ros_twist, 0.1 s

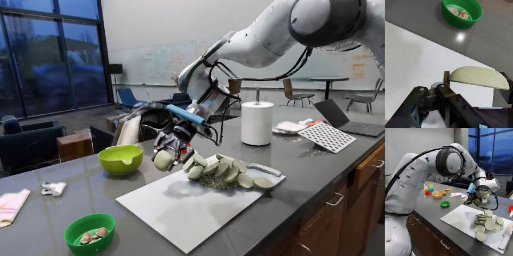R 647 127 125, -2 78 -62, 90 28 32, 64. Camera 51 507 429, 73 -64 -26, -67 -74 -4

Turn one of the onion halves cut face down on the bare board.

twist: {linear: {x: -0.036, y: 0.113, z: -0.051}, angular: {x: 0.25, y: 0.39, z: -0.20}}
gripper: {position: 0.048}
